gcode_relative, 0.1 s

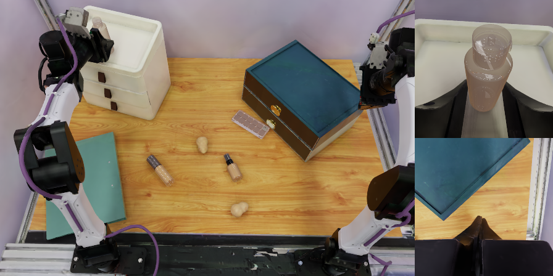R 363 -370 267, 48 -3 -88, -6 -100 0, 0. L 576 351 284, 95 -31 -10, -30 -95 7, 41. Camera -155 30 960, 51 1 -86, 2 -100 0

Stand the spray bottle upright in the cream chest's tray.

T2 G91 G1 X0.2 Y-0.7 Z0.2 A0.0 B0.0 C0.0 S38.2
